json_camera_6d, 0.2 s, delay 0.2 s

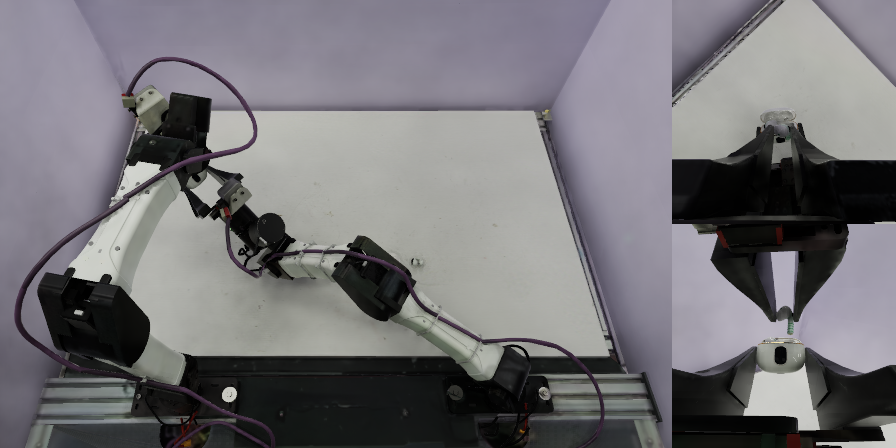R -288 -96 928, -67 -72 -20, 66 -70 28, 54. L -299 -128 887, -48 -24 84, 72 -66 22, 18. Camera 949, -1 -52 -86
{"right": {"position": [-0.288, -0.096, 0.928], "rotation": [0.340, -0.049, -0.939, 0.662, -0.697, 0.276], "gripper": 0.054}, "left": {"position": [-0.299, -0.128, 0.887], "rotation": [-0.498, -0.715, -0.490, 0.722, -0.655, 0.223], "gripper": 0.018}}

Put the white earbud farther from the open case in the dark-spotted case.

{"right": {"position": [-0.283, -0.099, 0.929], "rotation": [0.366, 0.010, -0.931, 0.667, -0.700, 0.255], "gripper": 0.012}, "left": {"position": [-0.295, -0.140, 0.891], "rotation": [-0.511, -0.682, -0.524, 0.710, -0.678, 0.191], "gripper": 0.011}}
